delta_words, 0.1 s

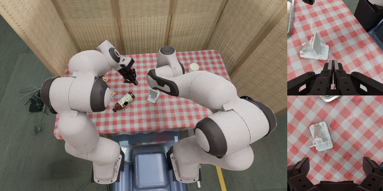R 110 889 542, 1 100 1, 71 1 -70, 85. L -58 910 580, 56 77 -31, -40 -7 -91, 2. Camera 1120, 0 88 47, 100 0 0

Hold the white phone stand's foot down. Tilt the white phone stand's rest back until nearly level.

R left 26 down 31 away 19 ccw 10 L right 31 down 40 away 26 tipnear 4 cw 5 tipright 8 open 1
